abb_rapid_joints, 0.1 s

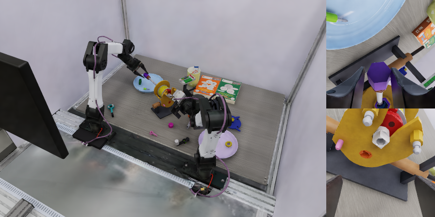R joints 32 84 20 54 -31 -37, 277 -41 133, 42 89 -14, 80 -29 53, 86. L joints 8 110 84 -40 30 -56, 434 254 123, 41 -45 -79, 71 -38 59, 27. Camera -623 -412 1006, 65 33 -69, 45 -89 0
T_ROB_R: MoveAbsJ [32.3,83.6,20.3,53.7,-31.5,-36.9], vmax, fine, tool0;
T_ROB_R: g_MoveTo 86.1;
T_ROB_L: MoveAbsJ [8.0,110.5,84.1,-39.9,29.8,-56.3], vmax, fine, tool0;
T_ROB_L: g_MoveTo 27.0;

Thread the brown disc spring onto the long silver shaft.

T_ROB_R: g_MoveTo 86.6;
T_ROB_L: MoveAbsJ [7.8,109.4,85.0,-40.4,29.4,-55.7], vmax, fine, tool0;
T_ROB_L: g_MoveTo 0.0;
